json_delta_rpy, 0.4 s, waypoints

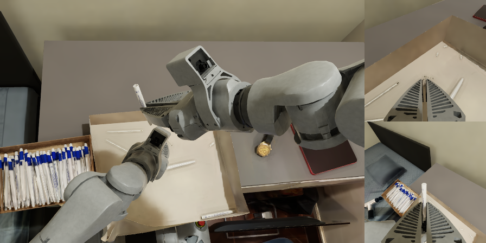R 609 -28 326, 36 48 -80, 66 -73 -14, 8. L 621 -81 33, 48 -37 -80, -62 -79 -1, 8. Camera 372 27 881, 34 -19 -92, -14 -98 15

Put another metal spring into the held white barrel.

{"right": {"position": {"x": 1.0, "y": -1.9, "z": -3.5}, "rotation": {"roll": -0.2, "pitch": 0.1, "yaw": -0.2}, "grip": 0.04}, "left": {"position": {"x": -0.3, "y": -2.3, "z": -0.3}, "rotation": {"roll": -0.6, "pitch": 0.4, "yaw": 0.3}}}
